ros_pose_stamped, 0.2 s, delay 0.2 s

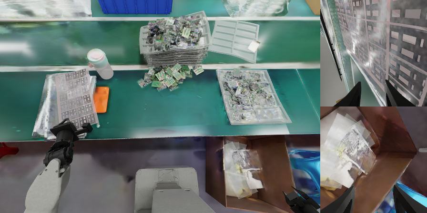R 87 -631 -66, 56 -16 -81, 54 -67 51, 49. L 453 496 100, 77 35 -53, -53 -10 -84, 30. Camera 294 72 715, 35 -3 -94, -3 -100 2
right_pose: {position: {x: 0.0871, y: -0.6306, z: -0.0661}, orientation: {x: 0.881, y: 0.358, z: 0.243, w: 0.190}}
right_gripper: {position: 0.0488}
left_pose: {position: {x: 0.4529, y: 0.4958, z: 0.1002}, orientation: {x: -0.703, y: 0.520, z: -0.235, w: 0.424}}
left_gripper: {position: 0.0297}

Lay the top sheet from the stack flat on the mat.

right_pose: {position: {x: 0.0874, y: -0.6303, z: -0.0661}, orientation: {x: 0.881, y: 0.358, z: 0.243, w: 0.190}}
right_gripper: {position: 0.0499}
left_pose: {position: {x: 0.4440, y: 0.4320, z: 0.1053}, orientation: {x: -0.705, y: 0.483, z: -0.240, w: 0.460}}
left_gripper: {position: 0.0298}
